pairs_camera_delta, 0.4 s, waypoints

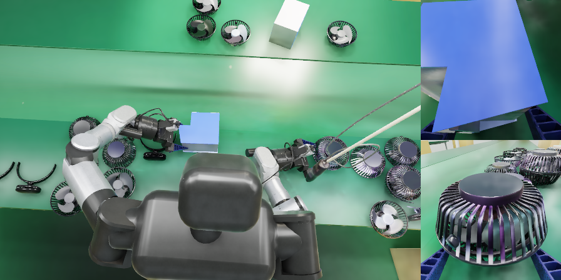R 458 67 1292, 95 -10 29, 20 92 -33, 100. L -99 -4 1285, 83 22 51, -5 94 -33, 78. Camera 1271, 0 -34 -94

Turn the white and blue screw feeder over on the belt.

R: position x=+12 y=-3 z=+0 rotation rx=+0.3 ry=+0.8 rz=+1.2 grip=-1 | L: grip=-40
